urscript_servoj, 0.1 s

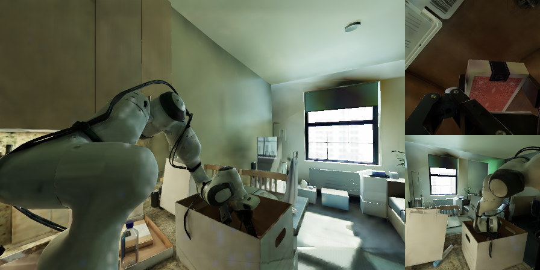R joints 36 52 -34 -117 51 171 22, 611 -88 84, 24 -26 -94, 81 58 4, 70. Camera -105 -336 541, 80 59 1, 59 -80 -1
servoj([0.6302, 0.9068, -0.5896, -2.0439, 0.8916, 2.9836, 0.3825])
rq_move(52)

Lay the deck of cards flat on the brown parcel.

servoj([0.7737, 0.6900, -0.6954, -2.2323, 0.7852, 2.8832, 0.3413])
rq_move(167)
